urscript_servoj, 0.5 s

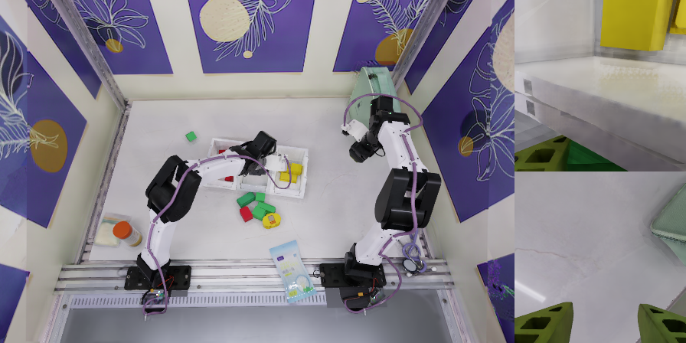R joints -9 99 84 -57 0 -50, 381 -372 135, 29 -5 -96, 63 -75 23, 40. L joints -44 121 85 -20 -11 59, 404 -36 53, 53 -25 -81, -82 8 -56, 31. Camera -164 -11 946, 50 0 -86, -1 -100 -1
servoj([-0.1587, 1.7285, 1.4612, -0.9988, 0.0030, -0.8799]) # right
rq_move(144) # right
servoj([-0.7672, 2.1042, 1.4921, -0.3482, -0.1898, 1.0313]) # left
rq_move(170) # left

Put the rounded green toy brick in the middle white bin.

servoj([-0.7617, 2.1358, 1.4983, -0.3432, -0.1850, 1.0370]) # left
rq_move(134) # left
